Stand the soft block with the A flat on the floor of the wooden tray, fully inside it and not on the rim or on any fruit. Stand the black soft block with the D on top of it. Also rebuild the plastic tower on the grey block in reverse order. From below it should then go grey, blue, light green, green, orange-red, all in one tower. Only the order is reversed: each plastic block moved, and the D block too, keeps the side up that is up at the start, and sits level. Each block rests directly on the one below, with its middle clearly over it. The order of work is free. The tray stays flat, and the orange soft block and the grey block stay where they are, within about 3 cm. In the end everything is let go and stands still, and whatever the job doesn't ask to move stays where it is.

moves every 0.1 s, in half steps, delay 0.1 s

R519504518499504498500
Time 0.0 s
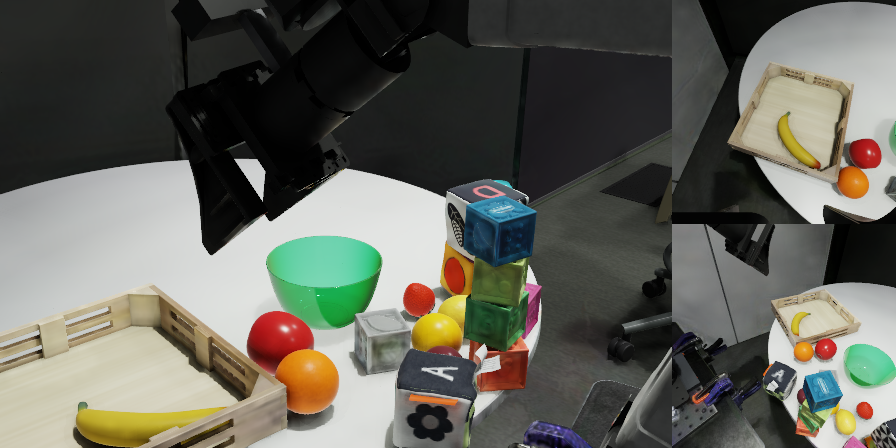C524 R481571402434565538551501586074

R541510538497508495500
R577518570496516493500
R602528583495518488500
R619538589490518484500
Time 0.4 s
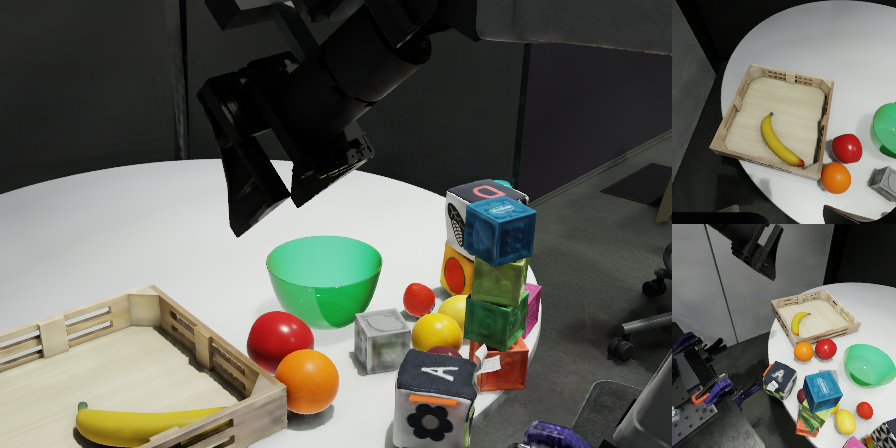C524 R488571412438564545560501580074

R625550584487516479500
R624560580482512478500
R620566580480510477500
R617564584479510479500
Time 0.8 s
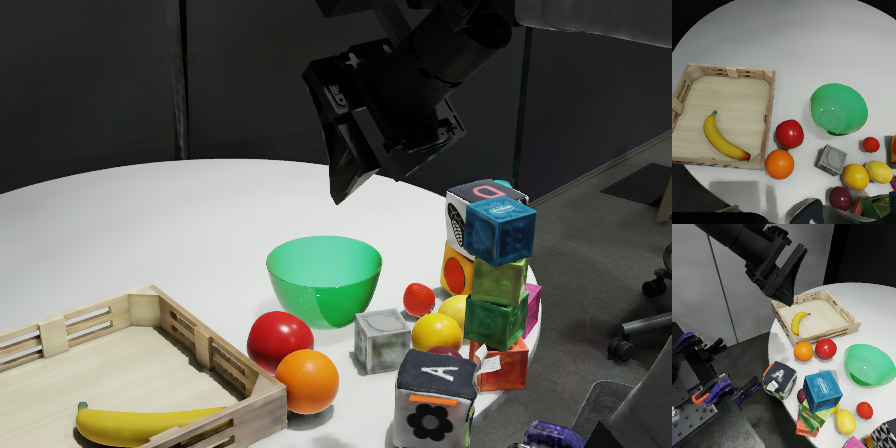C524 R510573430450568554573499568074

R614558585481512482500
R610550584482512484500
R606548585484512485500
R592546570483508487500
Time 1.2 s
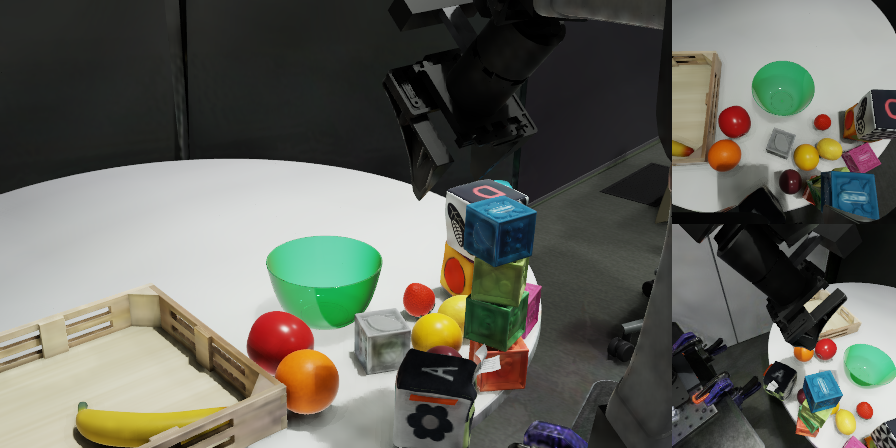C524 R530579447463574557581496558074

R579546557483506488500
R554542535484502491500
R540538520483502493500
R520534502485498495500
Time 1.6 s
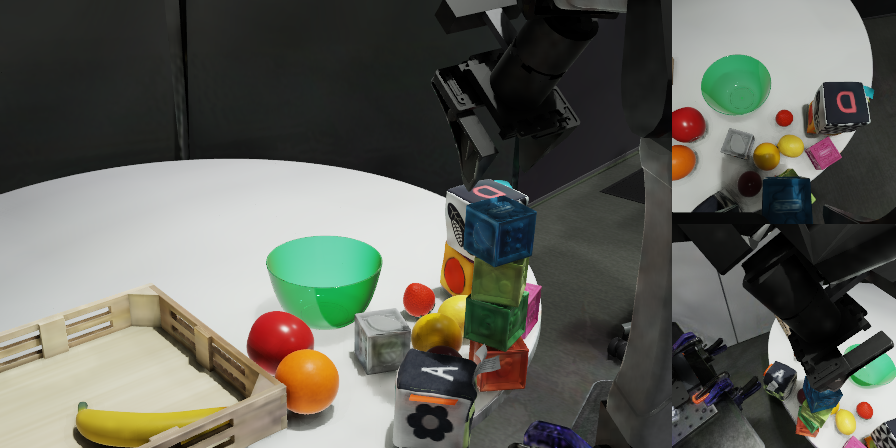C524 R543582459471577558585493552074

R508530494484498497500
R504532487486498498500
R502532486485498500500
R502534486485498500500
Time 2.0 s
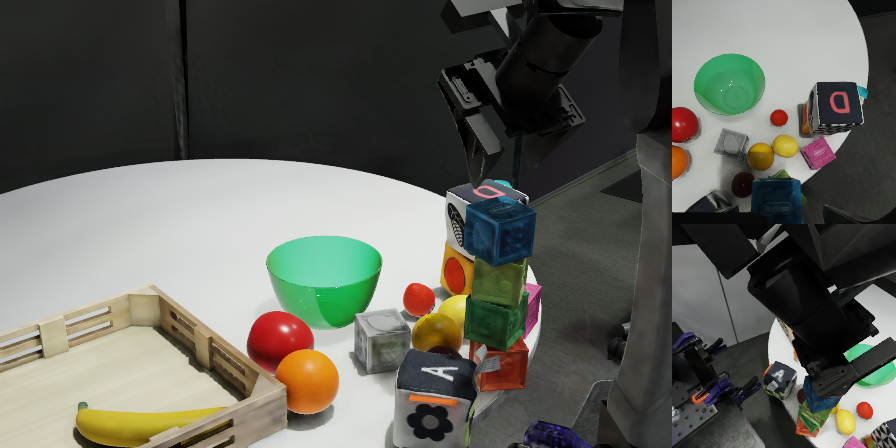C524 R544582461472577557585492552074

R502532486485498500500
R502530488486498498500
R501524490490498499500
R500512492494498500500
R499502496
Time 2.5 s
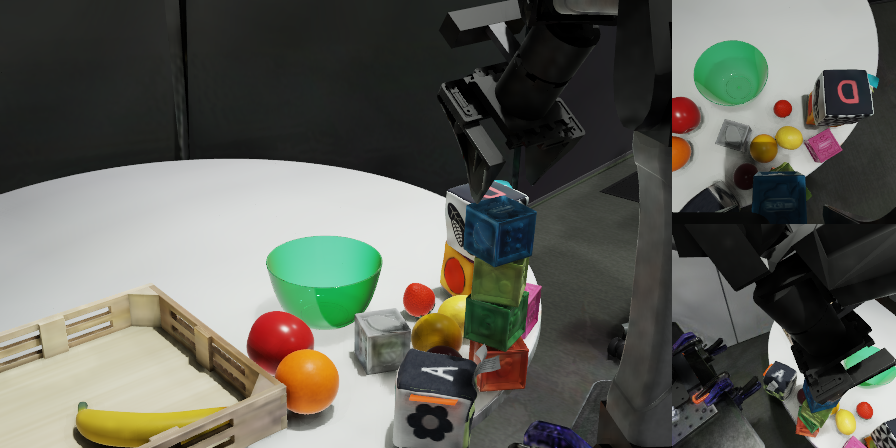C524 R545585459472580553585495553074

hold
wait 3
R497518503496500499500
R496536505490500499500
R496556505484500499500
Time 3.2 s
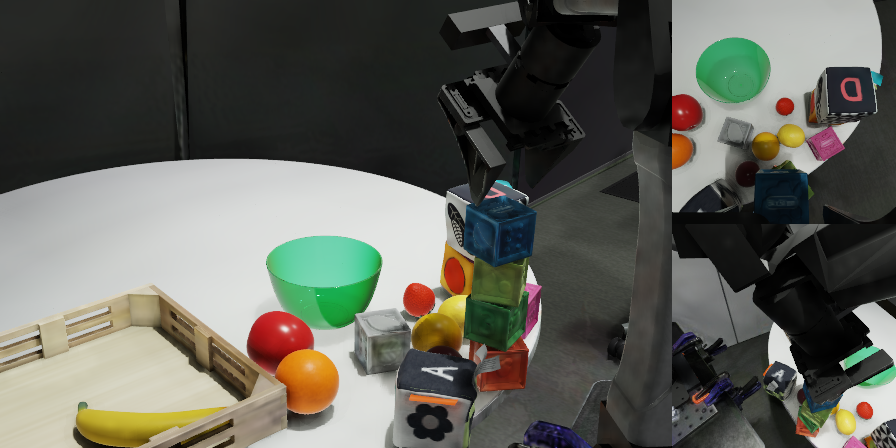C524 R545586459472581551584496553074

R496566505482500499500
R496554505485500500500
R497540503490500499500
R497522503
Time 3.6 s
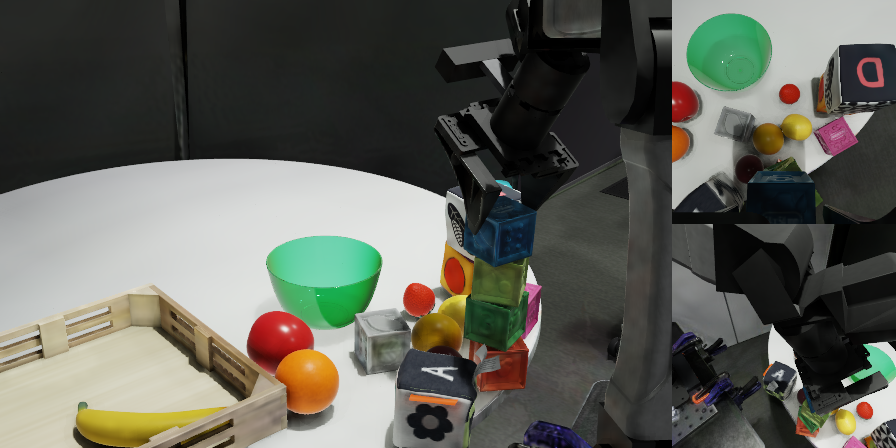C524 R545595459472586543584500554074

R498510501
R498506501
R498504501
R498504501
R499504502
R499504502
R499504502
R499504502
R501504502
R501504502
hold
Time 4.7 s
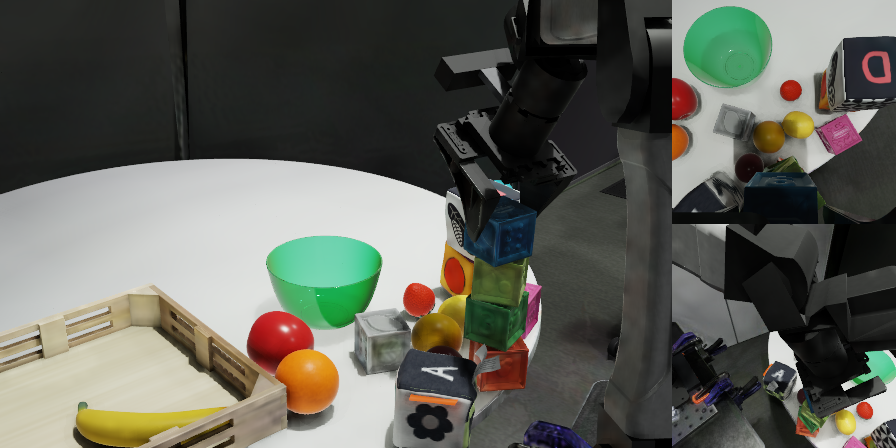C524 R545597459472586542584501554074

hold
hold
R501500502500500500467
R501500502500500500467
R500500500500500500479
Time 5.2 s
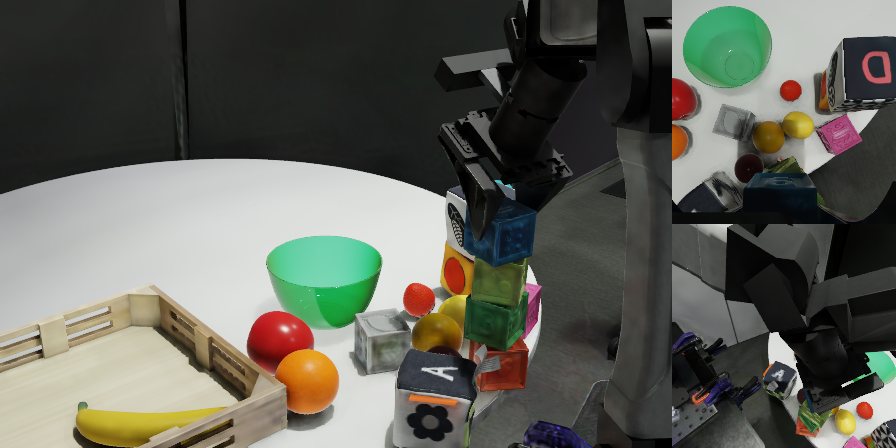C524 R545597459472586542584501554053

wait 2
R500500500500500500495
R500476500506500500505
R501452498511500499500
R473432506513494500500
R446412513515488500500
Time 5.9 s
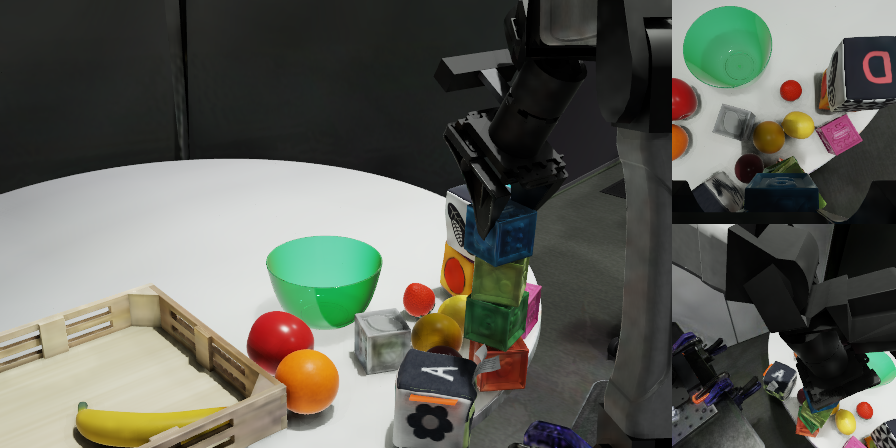C524 R545597459472586542584501554046

R400426526512478502500
R369460533504470501500
R367530526496470501500
R378582517492474500500
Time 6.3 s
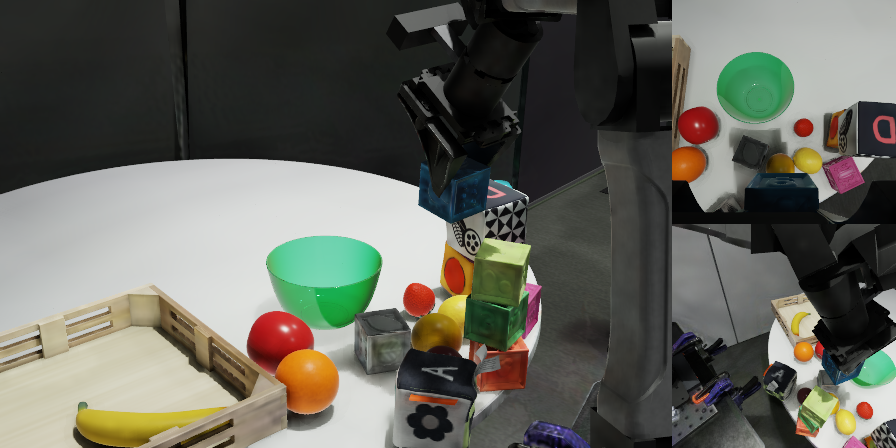C524 R529588466466582545577497564046

R415606510494482498500
R438608517504488501500
R465596519508494502500
R479582521510498503500
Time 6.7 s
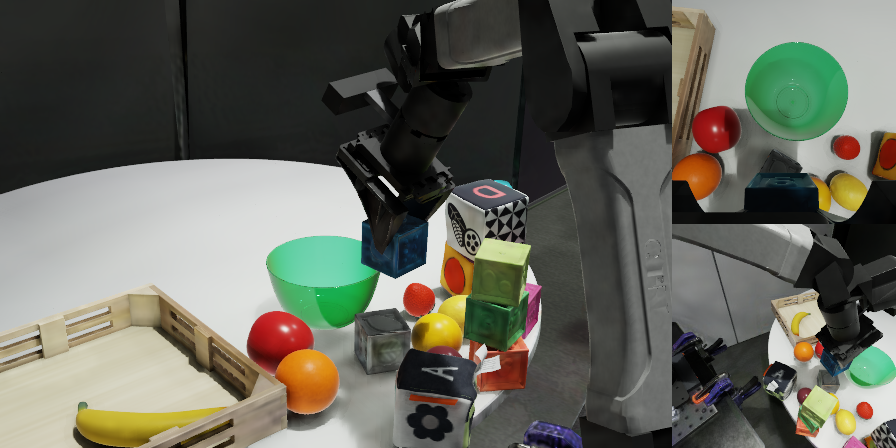C524 R516607466463586535569501572046

R484554524511500503500
R484532524513500504500
R485510521511500503500
R487498517510500503500
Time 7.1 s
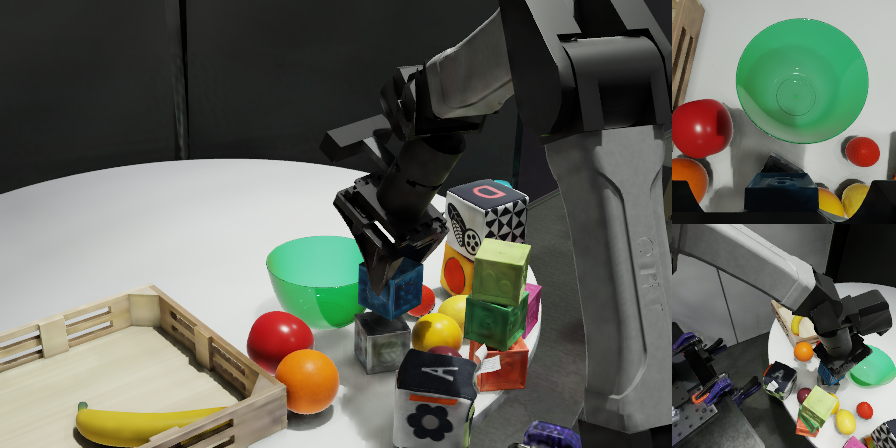C524 R516618467462585536569500573046

R488494511508500502500
R490496505
R489498501
R490496499
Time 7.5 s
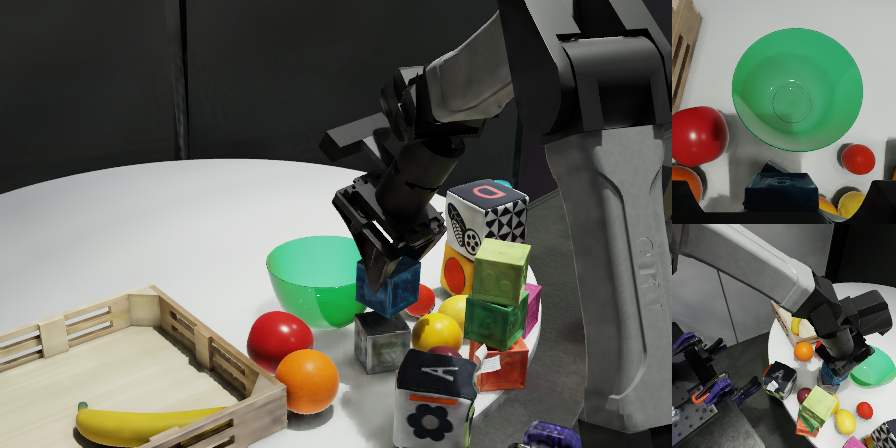C524 R515618469461584538569498573046

R492496500
R494496498
R498496499
hold
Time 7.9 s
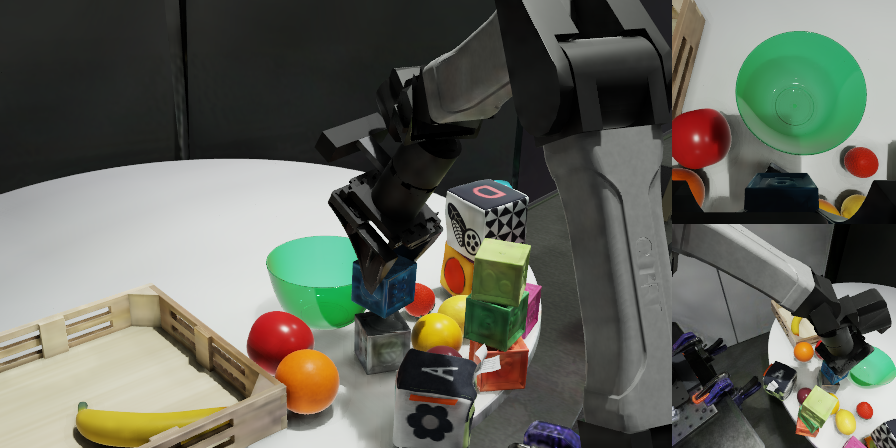C524 R514618468461584539568498573046

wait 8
R499514496496498499500
R498532493492498498500
R499540491490498497500
R501552490487498496500
R501546490489498497500
R500536492490498497500
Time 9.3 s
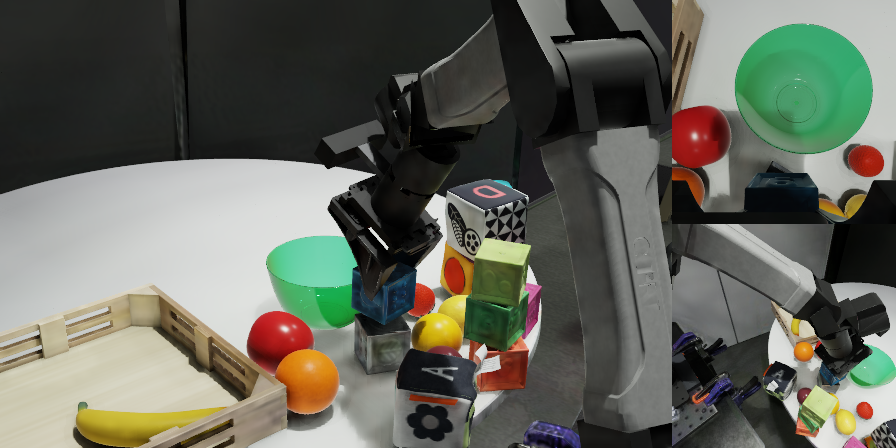C524 R514621468461585537568500573046

R500522494494500498500
R499518496
R499518496
R499518496
R499518496
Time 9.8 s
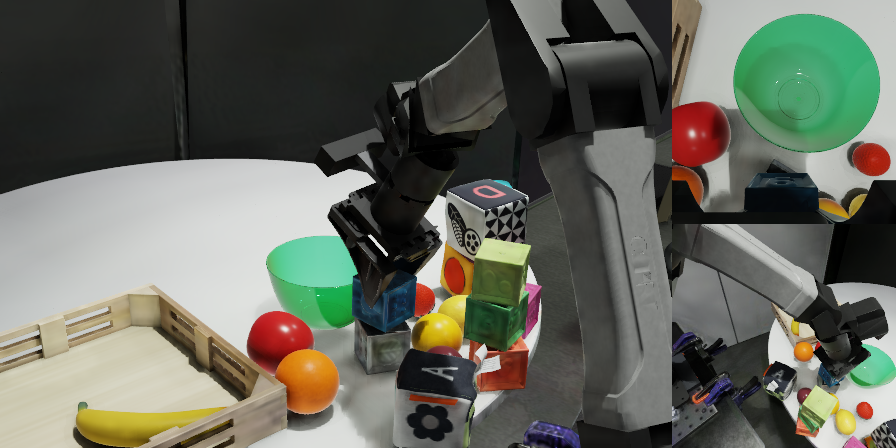C524 R514623467462585535568500573046

R501514496
R501508498
hold
hold
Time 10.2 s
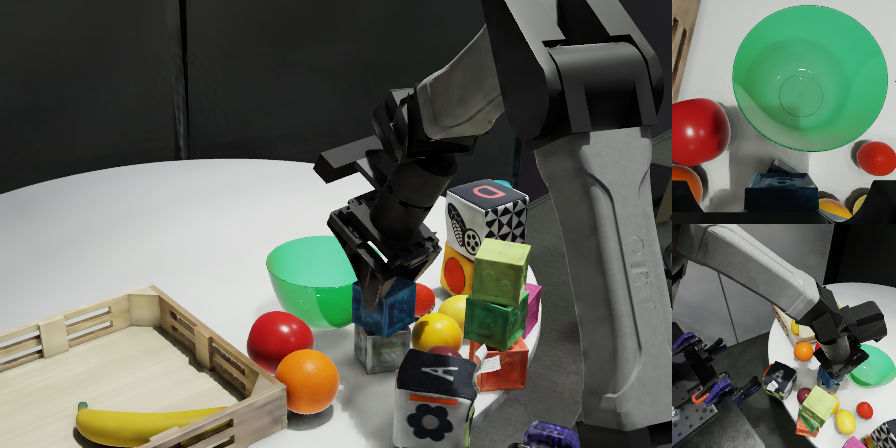C524 R514624467462586534568501573046

R500502500498500499529
R500502500500500500529
R500502500500500500520
hold
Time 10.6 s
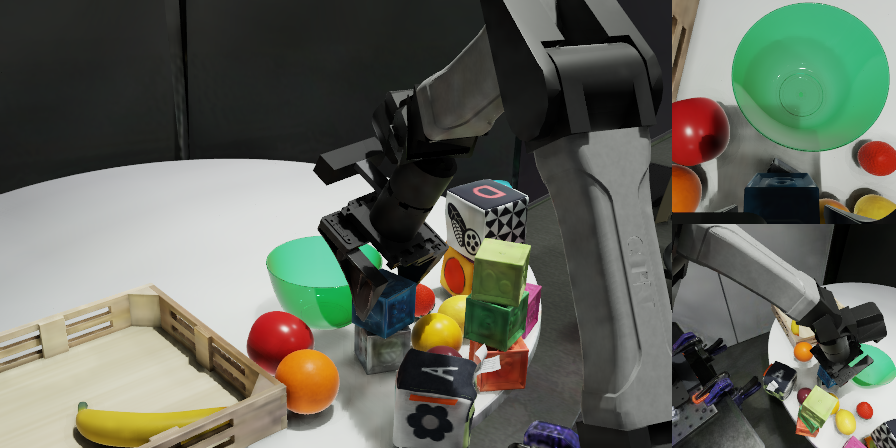C524 R514625467462586534568501573076

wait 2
R498472506506500502500
R497446510511500503500
R497406511515500505500
R497366511517500505500
R493330496517492507500
R489310482519486508500
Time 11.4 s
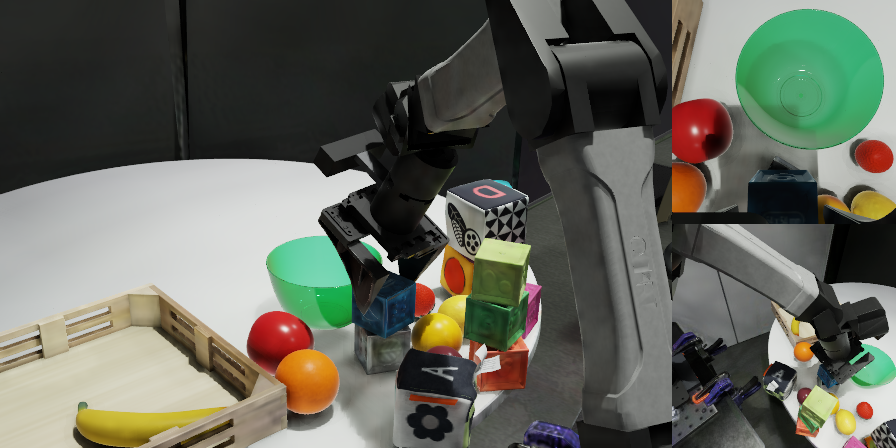C524 R514620467462586535568501573075

R485342424518468510500
R481388371514448510500
R504468342511436512500
R528530347513432512500
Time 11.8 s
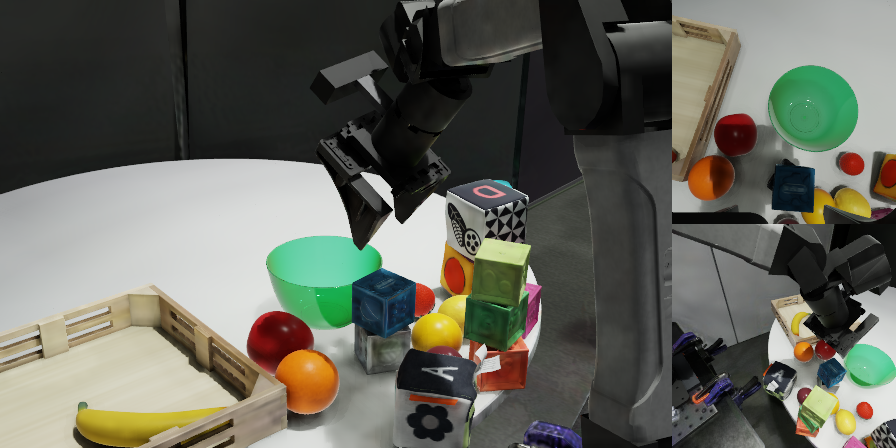C524 R512599458453580538559495581075

R550568384517438513500
R558568428526444516500
R547542475532454520500
R530522497534460519500
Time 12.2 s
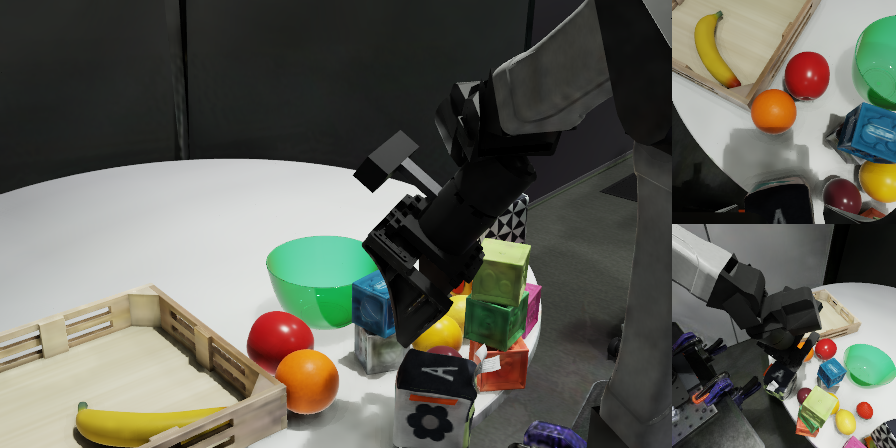C524 R522615434443579520536503593075

R512502514528470517500
R505496518521478513500
R501490517516486509500
R500492513510490507500
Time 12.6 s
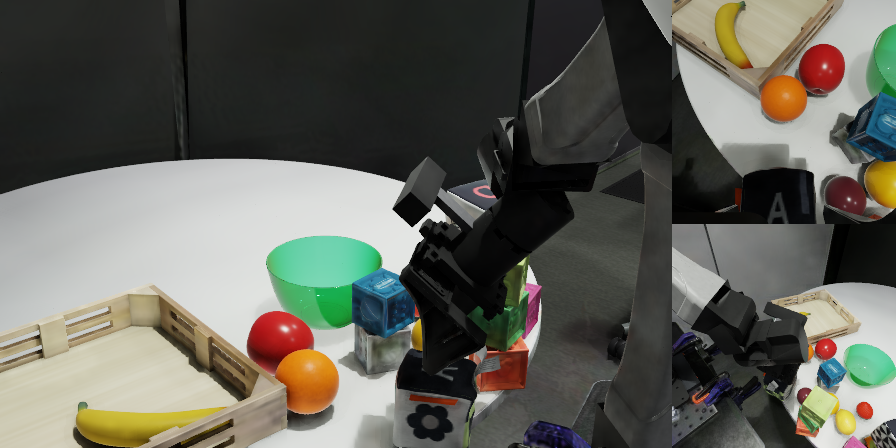C524 R525619433436575518525497597075

R499492510509494505500
R499492510507496504500
R501492509507496504500
R501492509507498504500
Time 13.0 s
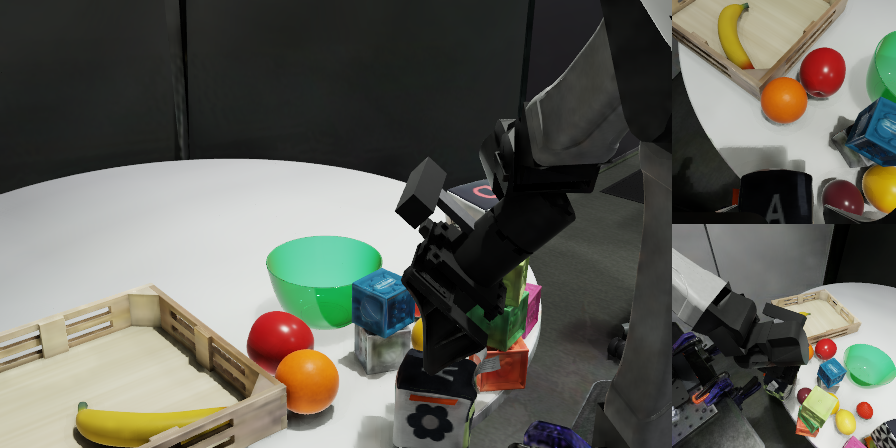C524 R525619433435574518522496597075

R501492509505498504500
R500494506
R499496502
R499496502
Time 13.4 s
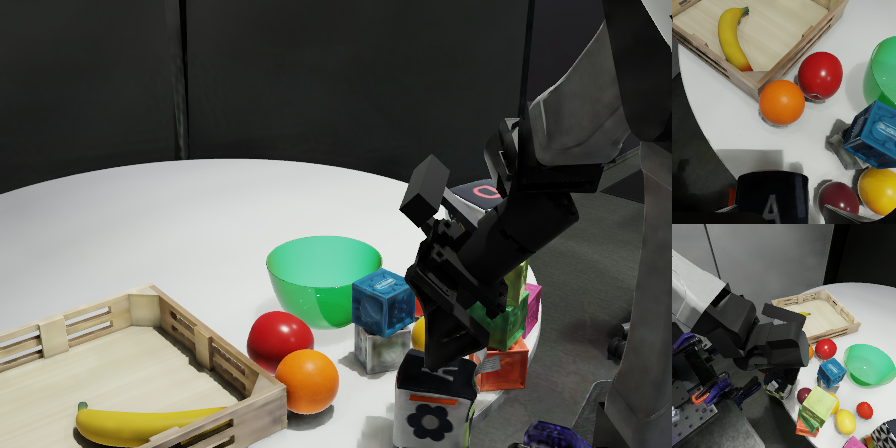C524 R525618434434572519521494598075

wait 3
R501514496494500500500
R500532492488500498500
R502542488484500497500
R502544486482500497500
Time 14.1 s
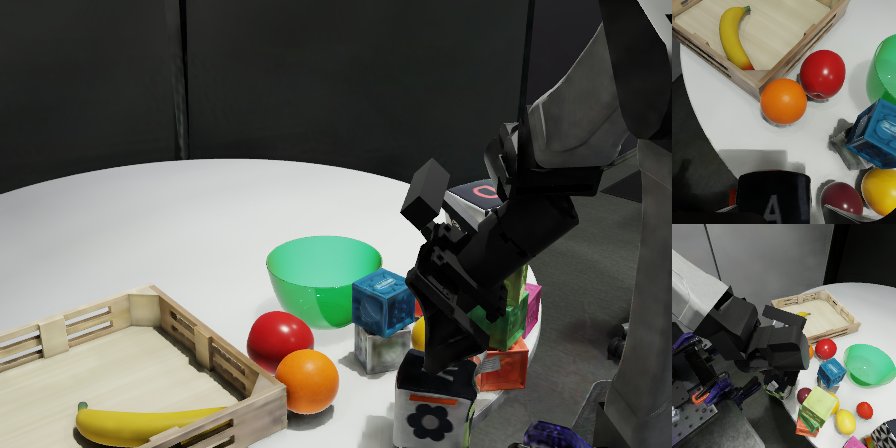C524 R525620434433573517521497598075

R502534488486500498500
R501528490488500498500
R500518494492500498500
R501512496
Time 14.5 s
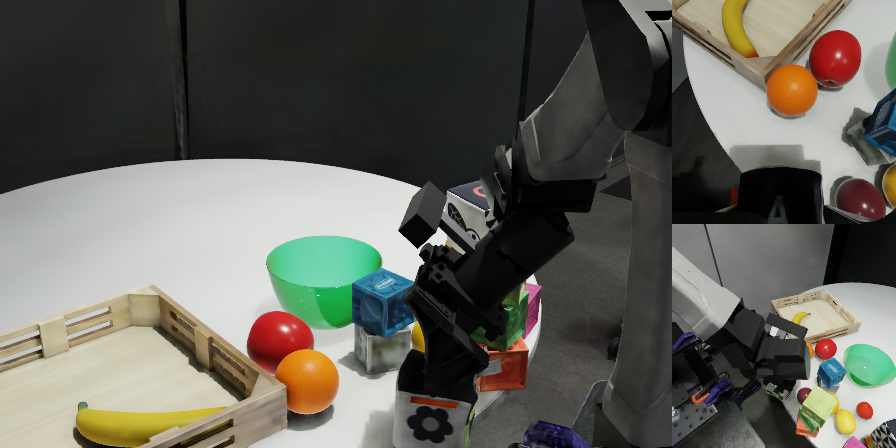C524 R526625432434574512521504598075

R501506498
R501506498
R501506498
R501506498
R501504498
hold
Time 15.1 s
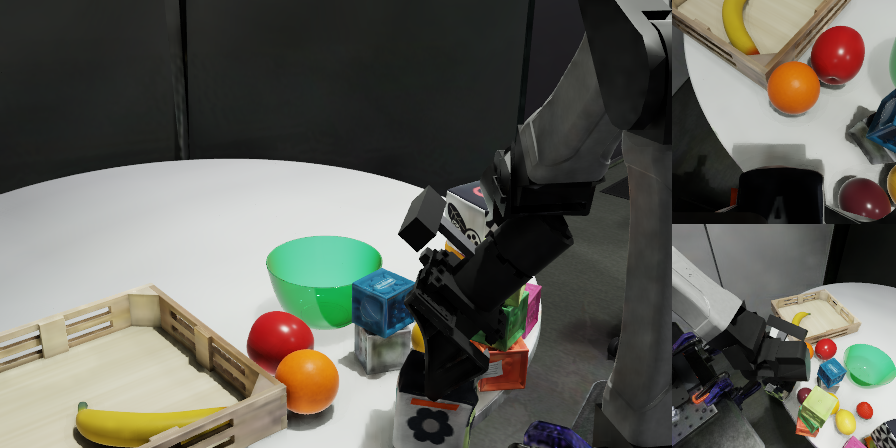C524 R526626431434575511521505598075

hold
hold
R502500501500502500493
R502500501500502500493
hold
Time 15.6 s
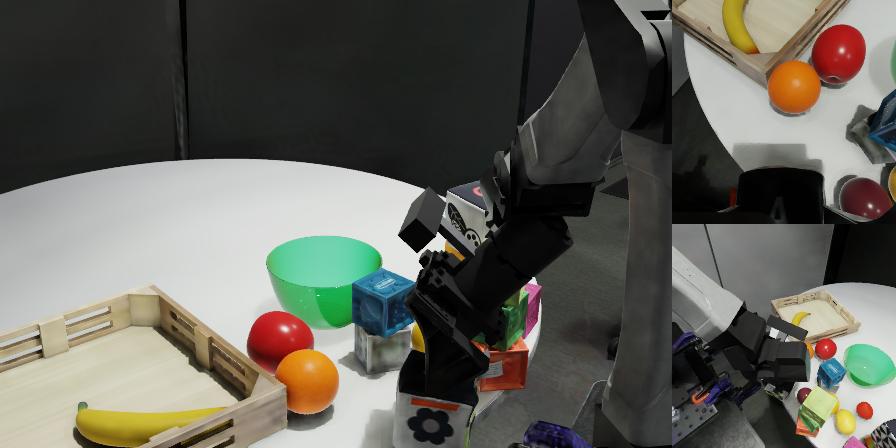C524 R526626431434575510521505598069

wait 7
R500474500
R500446500
R500404500
R499366502
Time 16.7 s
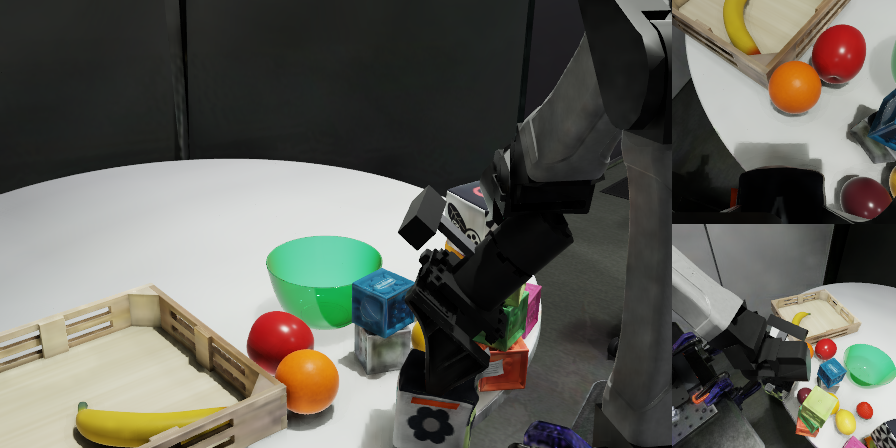C524 R526624431434575510521506597068

R491346501
R483348493498504499500
R447384490491514501500
R406416492489520503500
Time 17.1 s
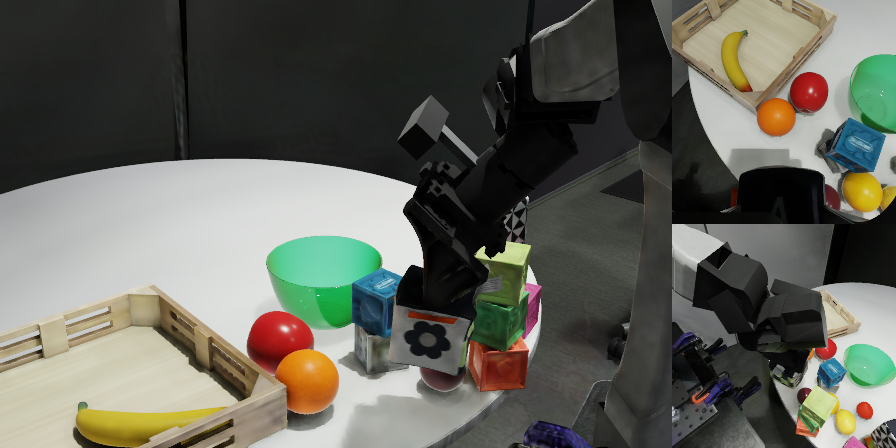C524 R524602438434573517524499597068

R368458502488528505500
R354480525494538506500
R350492554500546508500
R346498572503552509500
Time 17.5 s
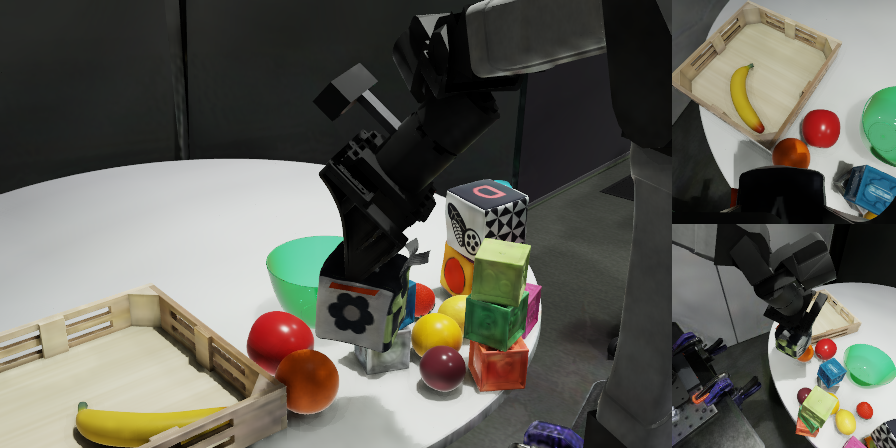C524 R503597436435574518531505595068

R343498582507554511500
R339492581509554511500
R338488580510552514500
R339488576510552514500
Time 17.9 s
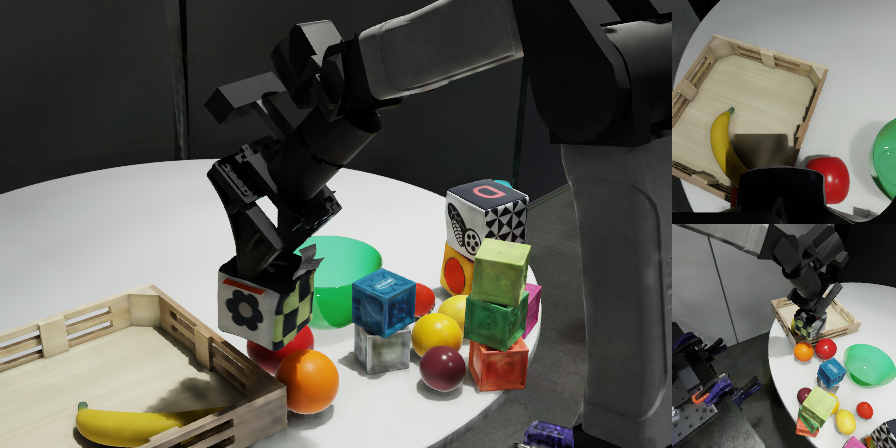C524 R478600444438573530549505587068

R347492570509550513500
R352496566507548511500
R375502554505542510500
R399508542504538507500
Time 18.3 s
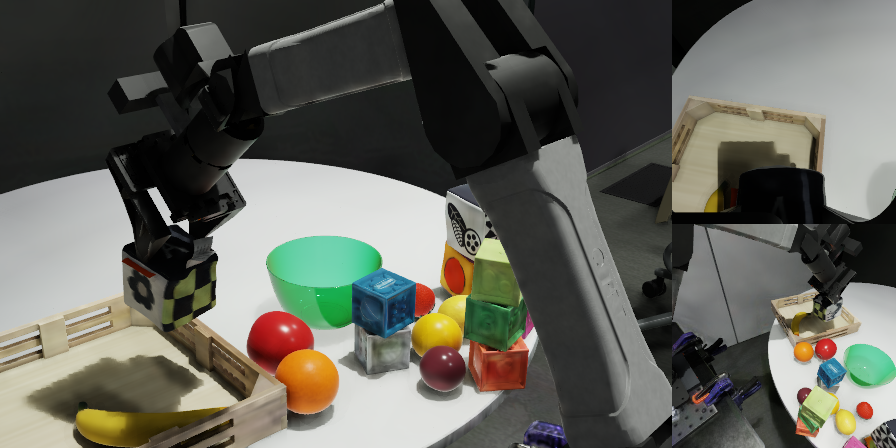C524 R451600455442567546566505575068

R445524523499528502500
R476536511497520497500
R500534500495512494500
R502522499497506495500
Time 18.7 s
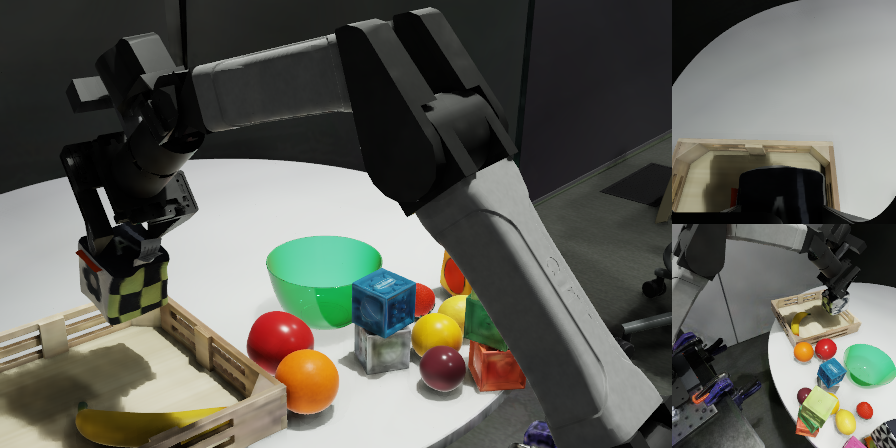C524 R441603460446564555574506567068

R499512496
R497510495
R498510493
R498510493
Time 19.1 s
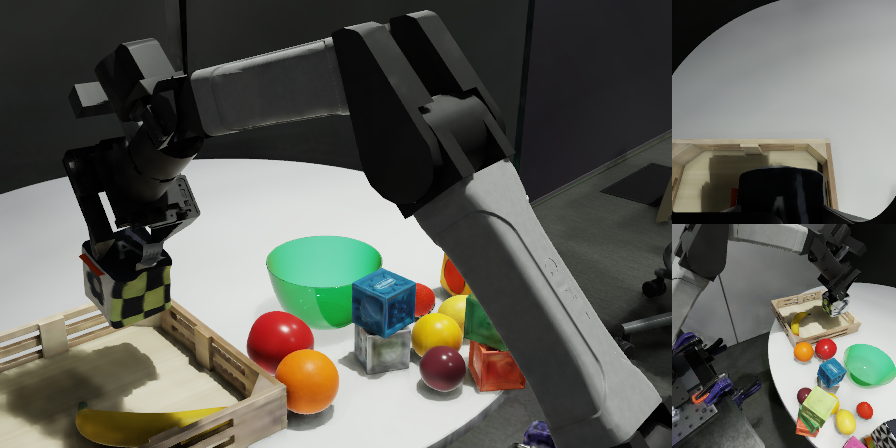C524 R441604460448565556576505565068

R496510493
R496510493
R498510493
R499504496
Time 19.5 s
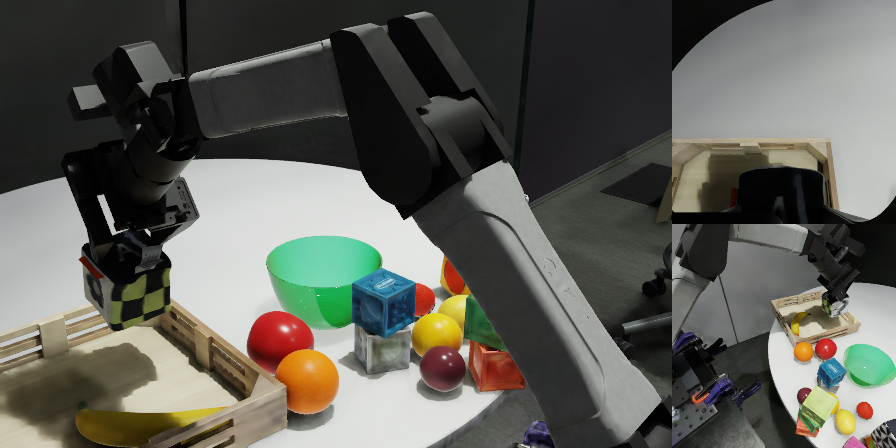C524 R441605460448565555576505565068

hold
hold
hold
R499496502
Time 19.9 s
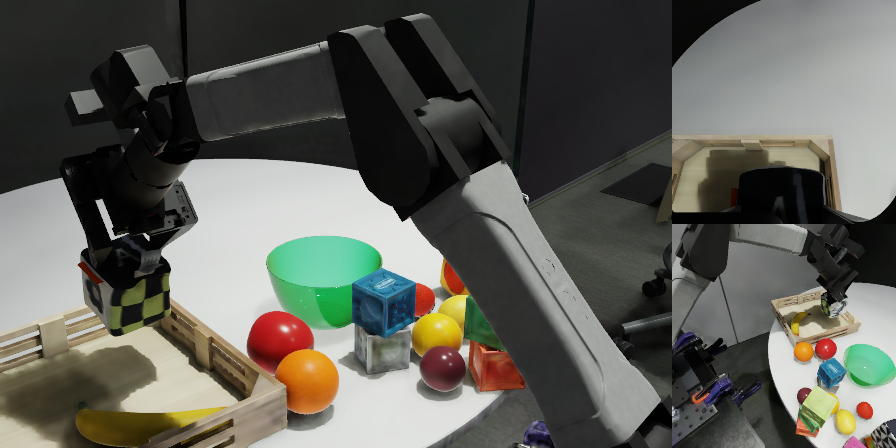C524 R441605459449566555576505565068

R499496502
hold
hold
hold
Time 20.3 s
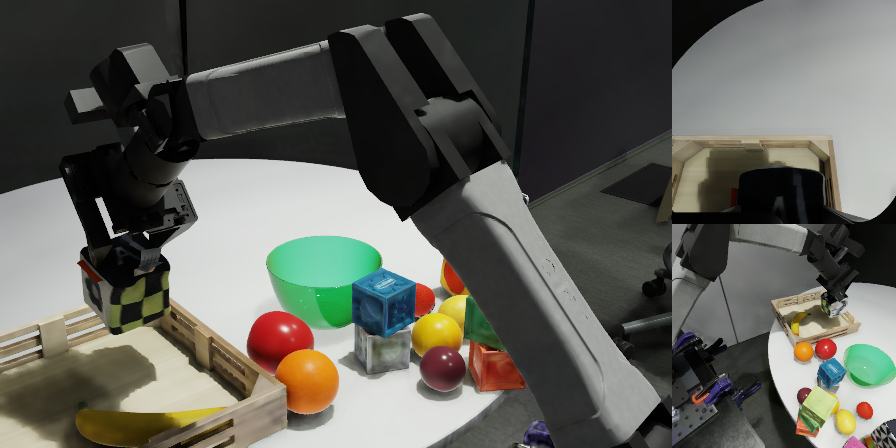C524 R441605459449566555576505565068

R504526501497500497500
R504552499494502492500
R508584500489502488500
R511602499488502486500
R511588499489502488500
R509562499492500491500
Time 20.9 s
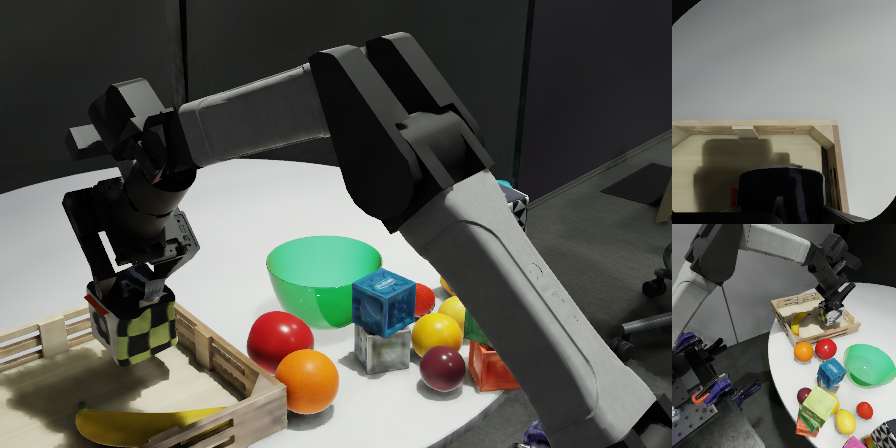C524 R442617459453572551576503565068

R506528502
R503506503
R503500505
R503500505
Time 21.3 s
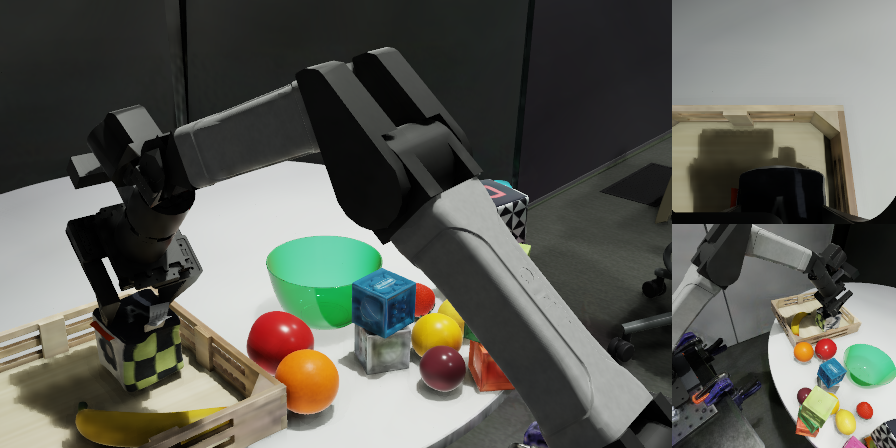C524 R442623458455574549576503565068

R503498503
R503498505
R503498503
hold
hold
R500500500500500500507
R500500500500500500507
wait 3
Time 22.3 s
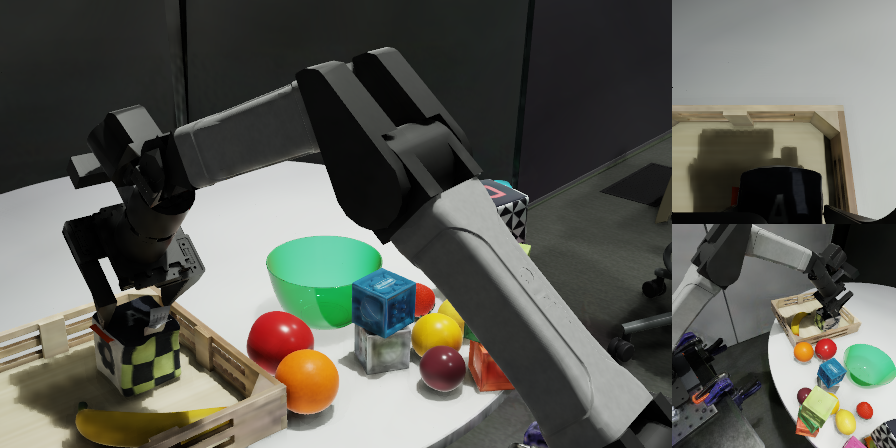C524 R442623458455574549576503565075

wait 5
R498472501501500502500
R497446503505500506500
R510410514508500509500
R526380525510502509500
R570378553512502510500
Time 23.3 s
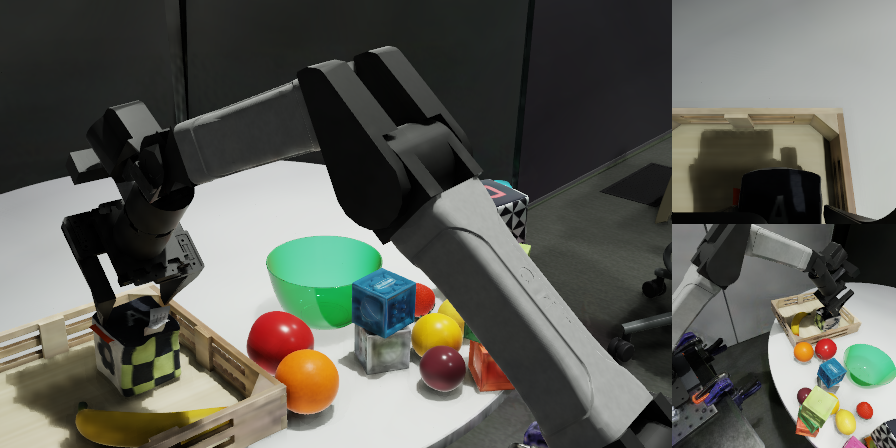C524 R443621458455574550576503564075

R607380581515504511500
R636398596516504509500
R647428595515502507500
R637450586513498504500
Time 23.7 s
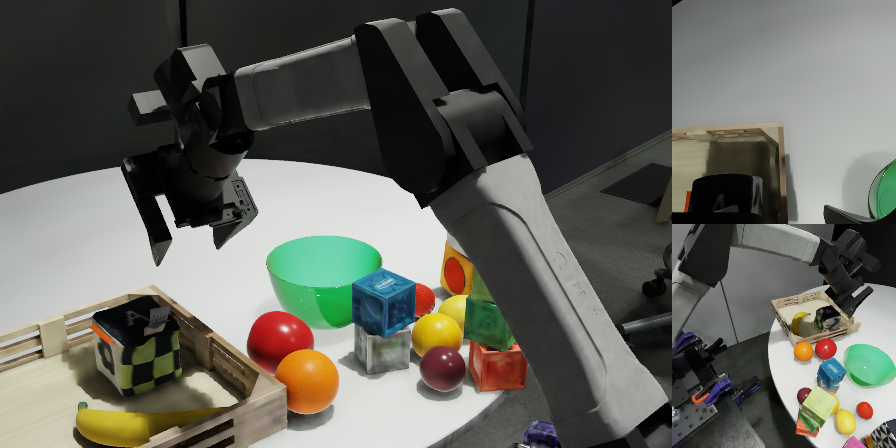C524 R460608472457571556580502559075

R625456571513494504500
R622448566515492505500
R623436563519492508500
R624426559520492508500
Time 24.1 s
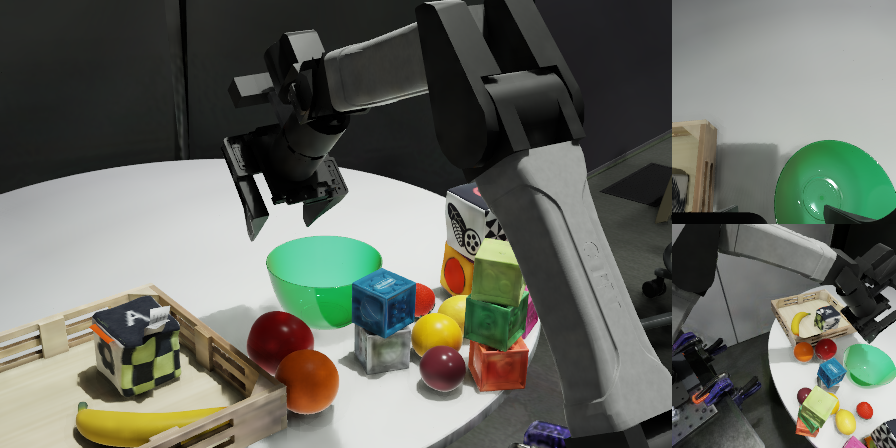C524 R487607487460570559583500556075

R632424559522494509500
R637428552522494509500
R637434544523494507500
R638438536523492507500
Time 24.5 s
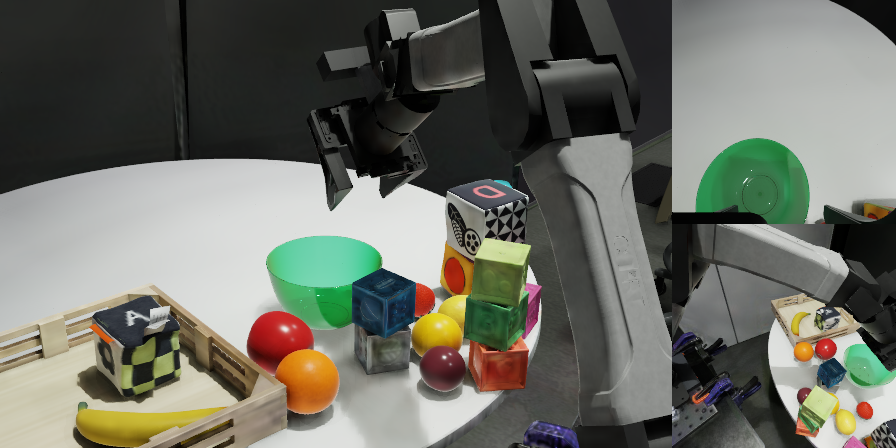C524 R513602497461566564585500552075

R636436533523492507500
R629436531523492507500
R621434529524492505500
R594440527522490505500
